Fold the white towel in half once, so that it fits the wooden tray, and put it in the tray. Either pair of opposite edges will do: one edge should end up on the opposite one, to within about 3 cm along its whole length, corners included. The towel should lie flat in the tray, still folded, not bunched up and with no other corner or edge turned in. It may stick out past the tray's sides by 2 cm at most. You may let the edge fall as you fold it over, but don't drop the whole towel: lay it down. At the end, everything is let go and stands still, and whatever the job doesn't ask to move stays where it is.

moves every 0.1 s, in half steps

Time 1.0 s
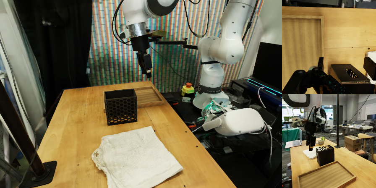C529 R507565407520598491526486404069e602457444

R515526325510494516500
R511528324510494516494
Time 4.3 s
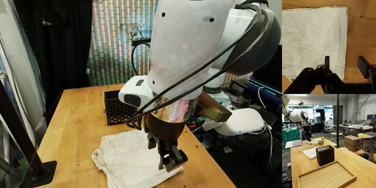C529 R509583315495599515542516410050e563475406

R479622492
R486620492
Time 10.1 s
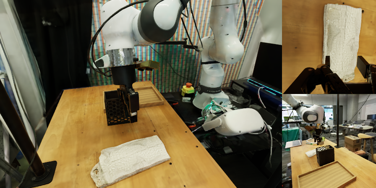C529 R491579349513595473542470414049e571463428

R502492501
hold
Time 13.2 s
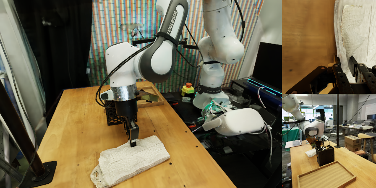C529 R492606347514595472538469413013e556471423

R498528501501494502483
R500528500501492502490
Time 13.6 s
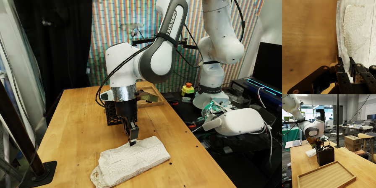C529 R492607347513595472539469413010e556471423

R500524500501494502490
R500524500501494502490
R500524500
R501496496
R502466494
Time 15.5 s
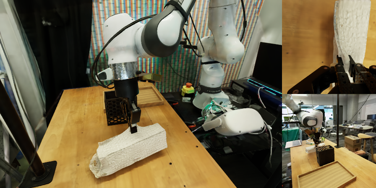C529 R493587345513595472541469414010e567465426

R498496501
hold
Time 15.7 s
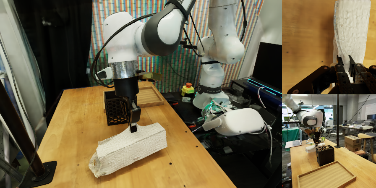C529 R493586345513595472541469414010e567465426

R498502501
R498504501
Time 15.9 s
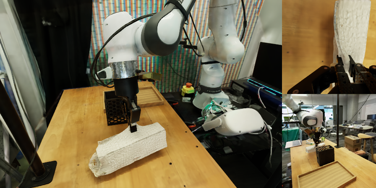C529 R493586345513595472541469414010e567465426

hold
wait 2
R498476512
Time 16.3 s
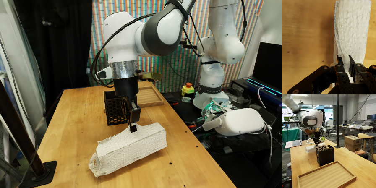C529 R493586345513595473541470414010e567465426

R499450525500502500491
R498402549
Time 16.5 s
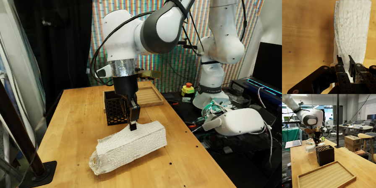C529 R493585346514595473541470414010e568465426

R500360569500504500491
R502334584
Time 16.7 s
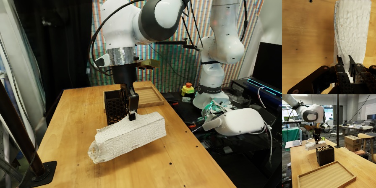C529 R492575352514596474540471413010e574462429

R507322590498504501490
R508340600498504501490
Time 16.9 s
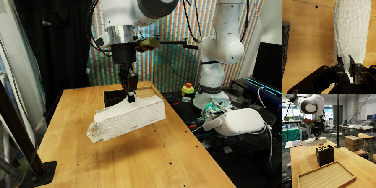C529 R491561359513596475539471412010e582460432

R510364607496504501490
R507408629496506501490
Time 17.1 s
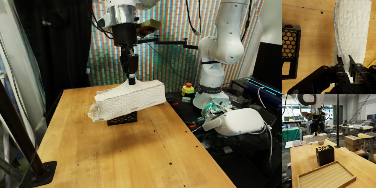C529 R492550367512596475537472411010e589458435

R505444645494508500490
R506478662494508500490
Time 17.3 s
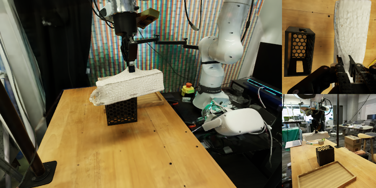C529 R491545378512596474534472410010e593458438

R509500674496508501490
R513510679496508501490
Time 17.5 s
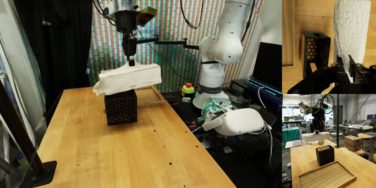C529 R490544391512596473531471409010e597457440

R513510681497508503490
R515510682497508503490
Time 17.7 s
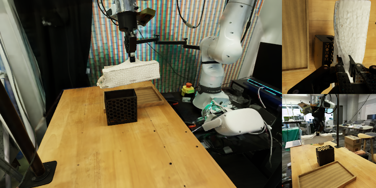C529 R490544405511595472527470409010e600457441

R513508681499508504491
R512526662499508504491
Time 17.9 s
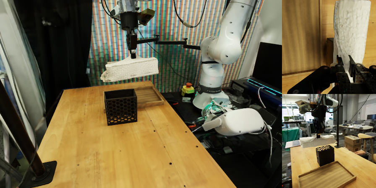C529 R491544416511595472525470408010e602457443

R511542645499508504491
R510578607
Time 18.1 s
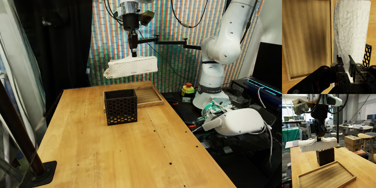C529 R492547430510595471521469407010e603457444

R506604577
R499638546
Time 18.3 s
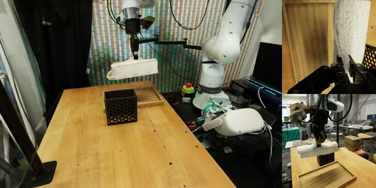C529 R493553436510595470520469407010e602457444

R494664527
R491672522
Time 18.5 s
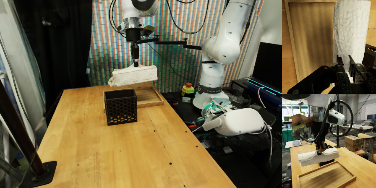C529 R493564438510595472520470407010e598457444

R489668522501498504491
R486646525
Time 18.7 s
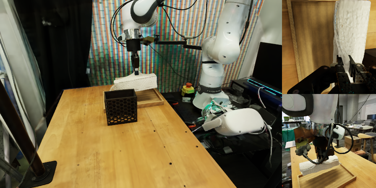C529 R493576440511596473520471406010e592457445

R483628530496500505491
R480610532496500507491
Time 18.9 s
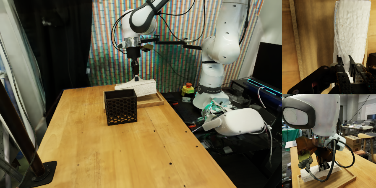C529 R493583442511596473520471406010e588458445

R480598534496500507491
R481584528496500507491
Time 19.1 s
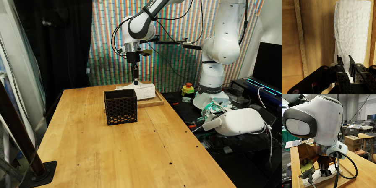C529 R492591445511595472520470407010e581459445

R485574523498498508491
R486566519498498506491
